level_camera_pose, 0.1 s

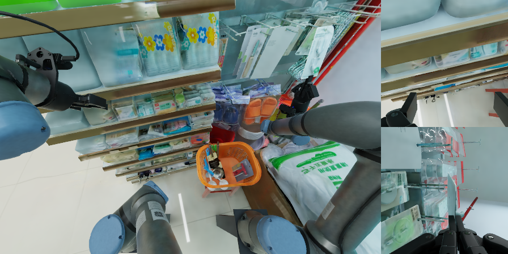R 568 391 538, -10 -91 40, 23 -41 -88, 2. L -347 332 306, -2 87 48, 100 1 2, 88. Camera 1617, -1 83 55, 100 2 0
R642598384490409540523459412002 L413583327498587548600501502088

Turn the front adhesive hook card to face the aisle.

R641597387490409540523459412000
